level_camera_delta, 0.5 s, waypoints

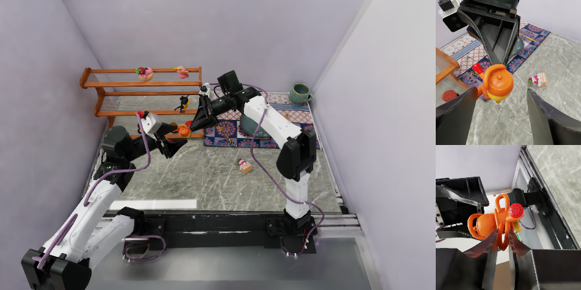R -75 572 428, -91 33 -23, 31 94 14, 15. L -122 553 378, 82 1 57, 57 -1 -82, 66. Camera 859, 2 86 52, 100 -2 0

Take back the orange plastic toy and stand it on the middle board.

R500500500500500500485 L510503511501498499501
